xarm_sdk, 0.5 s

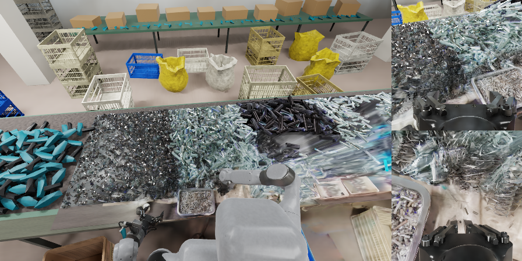R 482 -82 -13, 0 1 -100, 36 -93 -1, 11. L 309 328 192, 80 -21 -56, -26 -96 -2, 88. Camera -48 77 1264, 67 3 -74, 4 -100 -1
right.set_servo_cartesian([481.7, -81.9, -12.6, -179.7, -0.4, 21.2])
right.set_gripper_position(107)
left.set_servo_cartesian([308.8, 327.9, 191.7, -178.2, -55.9, -16.8])
left.set_gripper_position(850)

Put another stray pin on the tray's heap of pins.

right.set_servo_cartesian([478.9, -83.3, -4.0, -179.6, -0.2, 21.0])
right.set_gripper_position(0)
